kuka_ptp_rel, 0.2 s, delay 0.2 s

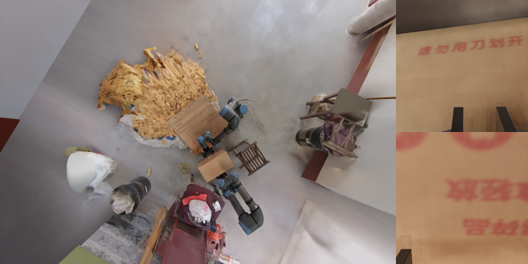R joints -37 -128 -94 -20 145 -59, 360 148 161, -50 71 -50, 81 58 1, 87. L joints 40 -109 130 -318 102 10, 224 327 168, 13 -47 -87, 90 42 -9, 24. Camera 536 -86 1701, 0 -4 -100, -100 -8 0

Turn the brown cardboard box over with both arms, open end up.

R: PTP_REL {A1 0.17, A2 -0.08, A3 0.06, A4 0.24, A5 -0.08, A6 0.26}
L: PTP_REL {A1 -0.15, A2 0.46, A3 -0.24, A4 0.04, A5 -0.08, A6 -0.14}
L: GRIP(0.0)
